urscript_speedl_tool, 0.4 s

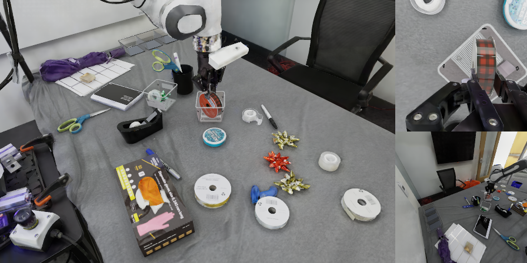R 14 515 760, 2 100 -3, -75 0 -67, 26. Camera 615, -4 67 74, 100 6 0

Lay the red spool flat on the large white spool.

speedl(in_tool([0.001, 0.002, -0.028, 0.00, 0.00, 0.00]), a=5)
rq_move(255)
